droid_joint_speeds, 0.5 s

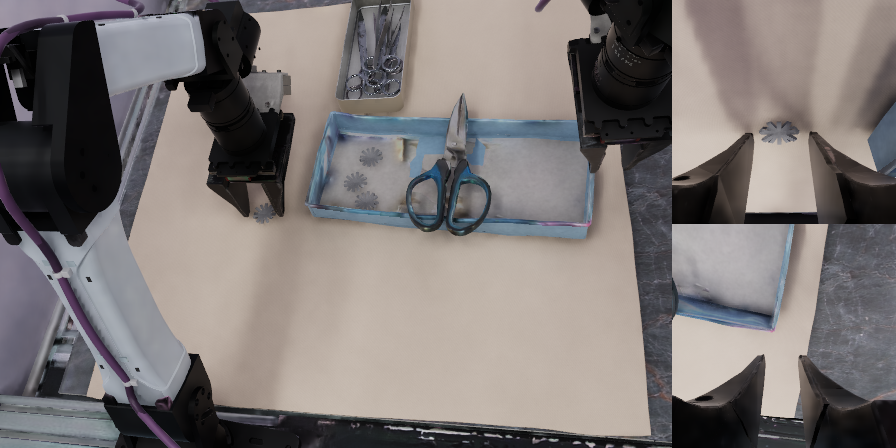R joints 36 112 98 -58 4 25, 332 -57 123, 26 13 -96, 20 -98 -7, 28. L joints 6 110 71 -49 -1 0, 302 335 17, -1 1 -100, 9 -100 -1, 39. Camera -82 -29 703, 45 32 -84, 24 -94 -23

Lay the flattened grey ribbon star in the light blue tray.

[0.00, 0.00, 0.00, 0.00, 0.00, 0.00, 0.68, 0.00, 0.00, 0.00, 0.01, 0.00, 0.00, 0.54]
